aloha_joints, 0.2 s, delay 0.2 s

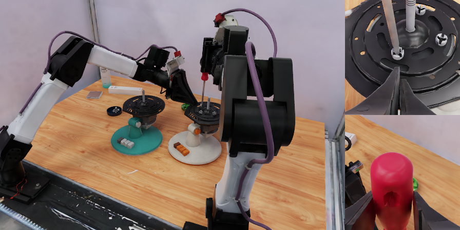R joints 13 76 53 22 -19 2, 416 -151 304, 84 53 -2, 53 -84 -4, 28. L joints -30 136 106 4 72 27, 414 -110 152, -24 -96 -13, -97 24 -2, 0. Camera -369 -308 585, 81 28 -52, 33 -94 1
[-0.518, 2.366, 1.845, 0.066, 1.265, 0.472, 0.00, 0.222, 1.325, 0.921, 0.385, -0.338, 0.027, 0.32]

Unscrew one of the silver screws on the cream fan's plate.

[-0.518, 2.366, 1.845, 0.066, 1.265, 0.472, 0.00, 0.055, 1.481, 1.060, 0.334, -0.933, -0.025, 0.00]
